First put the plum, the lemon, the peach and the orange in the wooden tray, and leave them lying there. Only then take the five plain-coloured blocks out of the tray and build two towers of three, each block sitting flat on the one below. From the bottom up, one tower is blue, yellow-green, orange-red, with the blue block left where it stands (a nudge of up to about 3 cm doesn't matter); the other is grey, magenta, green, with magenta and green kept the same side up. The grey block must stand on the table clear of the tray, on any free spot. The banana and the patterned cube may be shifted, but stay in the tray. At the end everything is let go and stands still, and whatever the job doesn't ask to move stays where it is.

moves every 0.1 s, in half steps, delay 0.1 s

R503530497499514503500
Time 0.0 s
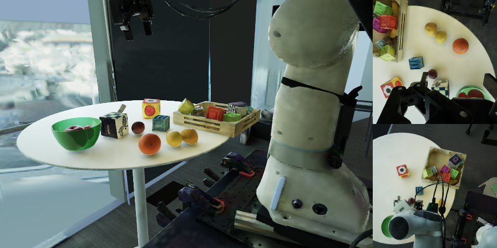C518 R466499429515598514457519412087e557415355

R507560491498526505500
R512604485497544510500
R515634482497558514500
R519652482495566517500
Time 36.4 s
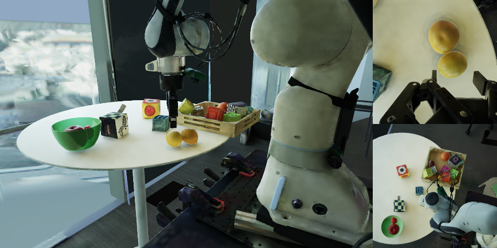C518 R487566438500600499513499401060e541419377

hold
hold
hold
R499504503
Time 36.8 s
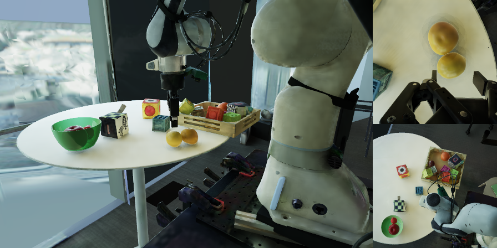C518 R488565438500600500514500401060e542418375

R496504501
R496504501
R496504501
R496504501
R496504501
R496504501
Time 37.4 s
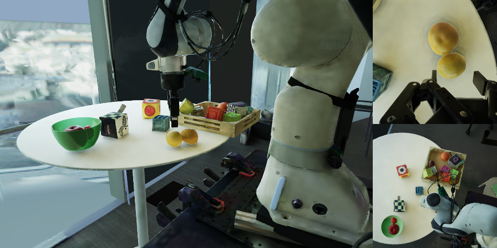C518 R488565438500600500513500401060e542418375

R496504501
R497502503
hold
hold
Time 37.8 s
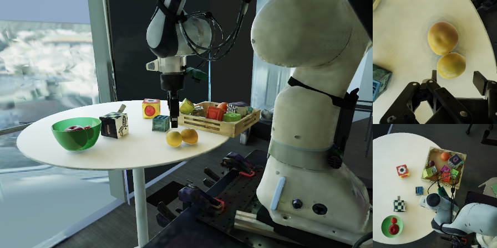C518 R488565438500600500513500401060e542418375

hold
hold
hold
hold
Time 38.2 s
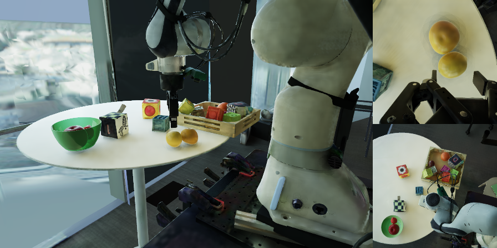C518 R488565438500600500513500401060e542418376

hold
R502522499499500498522
R502542499499500498522
R502558499500500500518
R500562500498500501509
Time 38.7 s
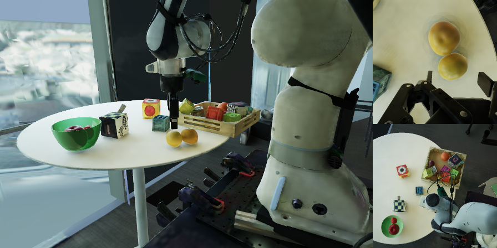C518 R488568438501600500513500401077e541419378

R500556500
R498538501
R497528503
R495522504
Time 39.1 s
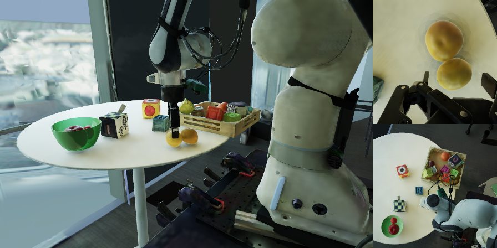C518 R488576438501600499513499401082e537422384

R497520503
R496520501
R496522501
R496522501
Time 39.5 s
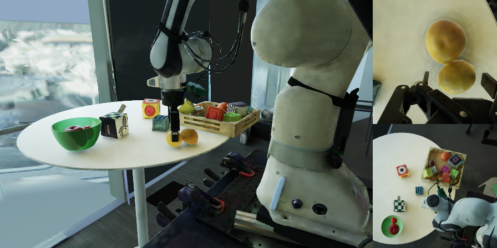C518 R488579438501600499513499401082e536423387

R496518501
R498512501
R498506501
hold
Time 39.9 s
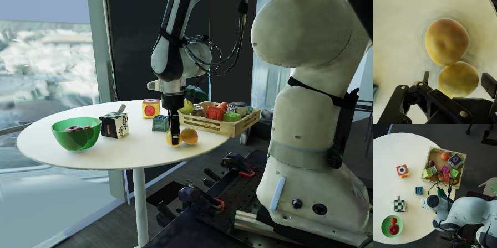C518 R488581438501600499513499401082e534424389

hold
hold
hold
hold
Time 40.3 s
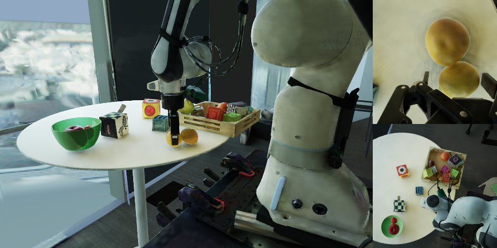C518 R488581438501600499513499401082e534424390

hold
hold
hold
R501500497500498500460
R501500497500498500460
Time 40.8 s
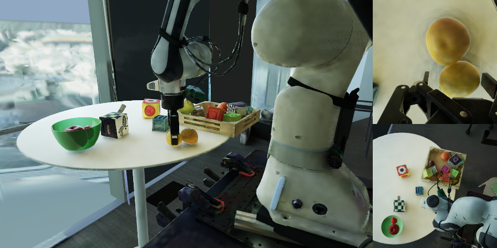C518 R488581438500600499513499401080e534424390

R501500497500500500460
R501500497500500500460
R501500497500500500460
R501502497500500500460
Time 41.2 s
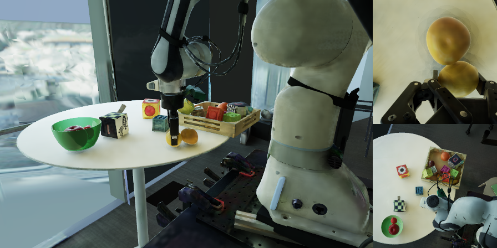C518 R488581439500600499513499401057e534424389

R501502497500500500460
R501502497500500500460
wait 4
R501472497500502500490
R501444497500506500490
R507400508500510500490
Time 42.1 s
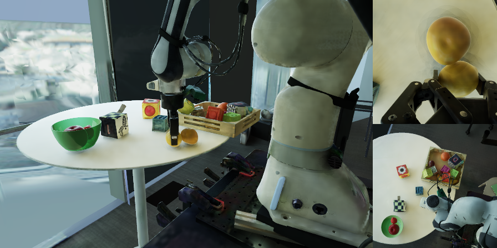C518 R488581439500600500513500401056e535424388

R514360516500514500490
R533346548500516500490
R547348576498514501490
R566388608496514501490
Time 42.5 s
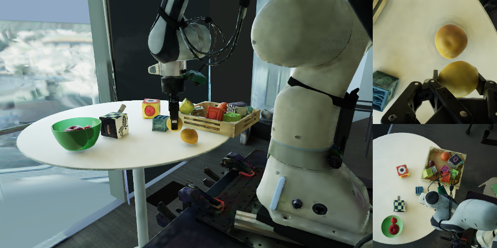C518 R489566444501600501506501400056e541419380

R576428630494514502490
R578468642494514502490
R575492645492514501490
R568504650492512501490
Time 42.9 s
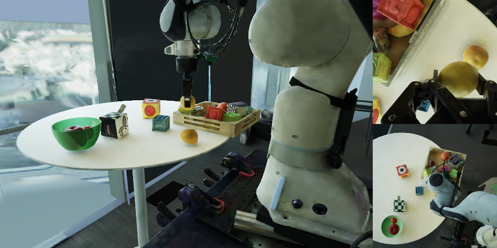C518 R502553463501600504496504400056e546418378

R563508654492512501490
R563508658492512501490
R562506661491512503490
R562508661491512503490
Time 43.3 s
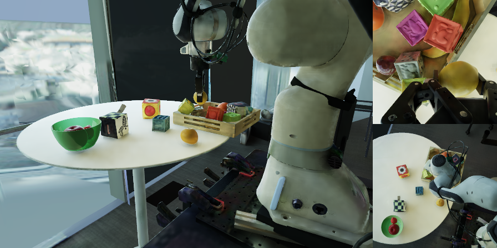C518 R514554485502600503487504401056e545423390

R559512659491512505490
R549526644491510505490
R539538628491508505490
R522552599491506505490
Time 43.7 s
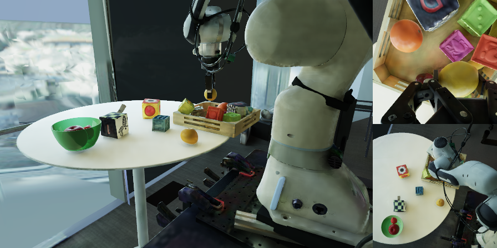C518 R526555507503600503479503402056e544430404

R509560576492504507490
R497558548494502507490
R491552529494502507490
R487530518496500508490
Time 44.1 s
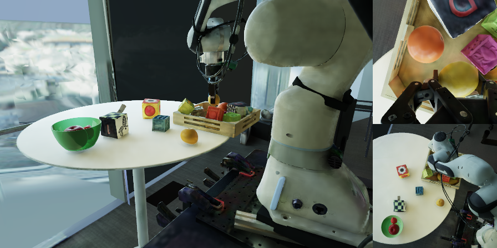C518 R530565517504600501475502403056e544438415

R486512514496500508490
R485498512499500509490
R487492511499500509490
R488492509498500507490
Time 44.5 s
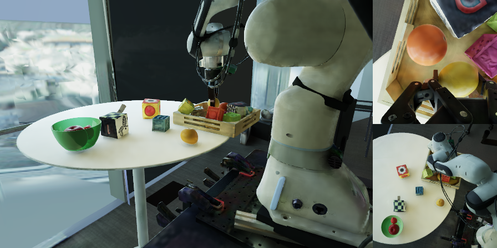C518 R530568518504600500474501403056e543441417

R488494507498500507490
R491496503498498507490
R494498500498498505490
R497500497
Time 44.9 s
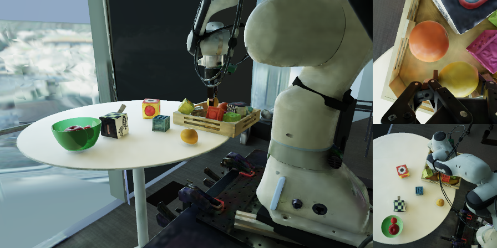C518 R529567520501600501474501404056e543441417

R497502497
R497502497
R497500497
hold
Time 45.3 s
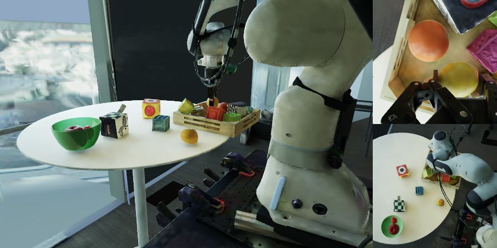C518 R529567519500600500474500403056e544442418

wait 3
R500518500
R500534500
R500546500
R499540503
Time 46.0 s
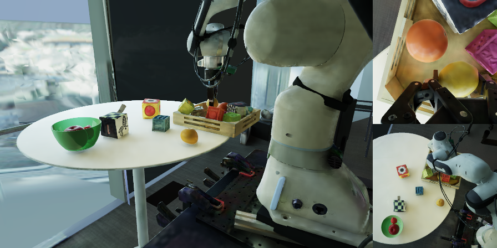C518 R529569519500600499474499403056e544442418

R499536509
R498530511
R496526512
R498524511
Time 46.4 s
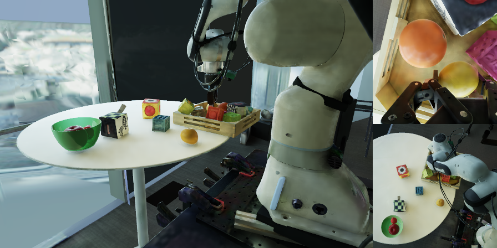C518 R529574518500600498474498403056e543445420

R498524511
R498522511
R498524511
R498518511
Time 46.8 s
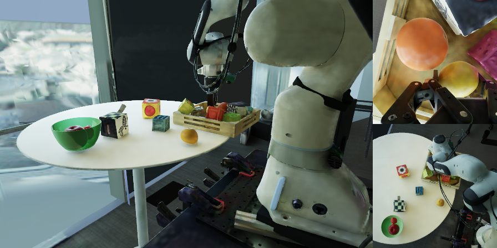C518 R529577518500600498474498403056e543446422

R498512511
R498508511
R497504510
R498502507
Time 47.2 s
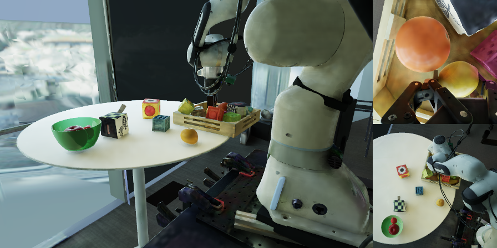C518 R529579519500600499474499403056e543447422

R499502503
hold
hold
hold
